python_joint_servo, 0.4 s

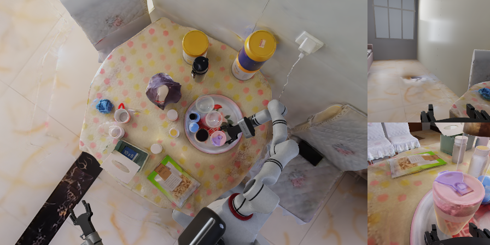R joints -3 83 -75 -33 -82 -96 50, 187 -367 44, 31 70 -64, 91 -41 -1, 62. L joints -11 -119 50 85 110 57 -120, 515 320 213, 92 -28 -28, -28 -96 5, 63. Camera 305 -203 1534, 6 -6 -100, -78 -63 -1
right.servo_j([-0.054, 1.449, -1.309, -0.581, -1.426, -1.675, 0.871])
right.gripper.move(0.062)
left.servo_j([-0.190, -2.069, 0.869, 1.486, 1.927, 0.992, -2.088])
left.gripper.move(0.063)

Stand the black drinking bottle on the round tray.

right.servo_j([-0.099, 1.358, -1.240, -0.543, -1.370, -1.711, 0.931])
right.gripper.move(0.063)
